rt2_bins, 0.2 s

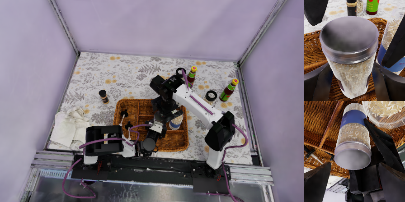R 220 -29 170, 2 -1 -100, -83 -56 -1, 78. L 222 -29 95, 95 -31 -1, -31 -95 -1, 59. Camera -156 2 990, 49 2 -87, 6 -100 2

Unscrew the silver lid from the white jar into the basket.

0 128 128 125 129 129 129 19 128 128 128 128 128 128 200
